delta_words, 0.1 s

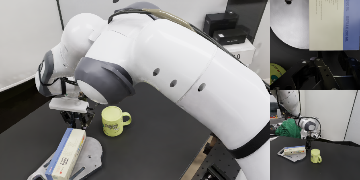R -228 812 662, -4 96 -27, -98 2 19, 34. Camera 851, 0 67 74, 100 0 0

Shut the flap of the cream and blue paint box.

R up 7 near 13 tipaway 1 cw 1 tipleft 1 open 1
